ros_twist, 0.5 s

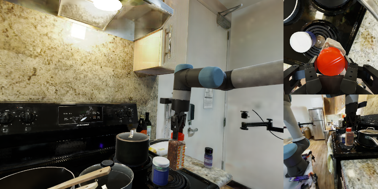R 476 89 171, 6 0 -100, 34 -94 2, 52. Camera 75 600 332, 80 -60 1, -60 -80 5

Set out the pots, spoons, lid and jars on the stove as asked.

twist: {linear: {x: 0.000, y: -0.001, z: -0.029}, angular: {x: 0.00, y: 0.00, z: 0.00}}
gripper: {position: 0.012}
